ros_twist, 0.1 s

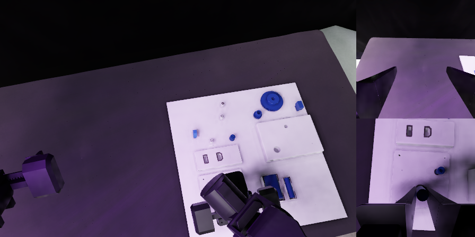R 234 -136 37, 38 0 -92, 1 -100 1, 13. L 352 245 267, 74 -2 -68, 0 -100 3, 86. Camera 157 -4 754, 40 -8 -91, -21 -98 -1

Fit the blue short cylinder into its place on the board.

right_twist: {linear: {x: -0.001, y: -0.004, z: 0.001}, angular: {x: 0.00, y: 0.00, z: 0.00}}
right_gripper: {position: 0.028}
left_twist: {linear: {x: 0.000, y: 0.000, z: 0.000}, angular: {x: 0.00, y: 0.00, z: 0.00}}
left_gripper: {position: 0.086}
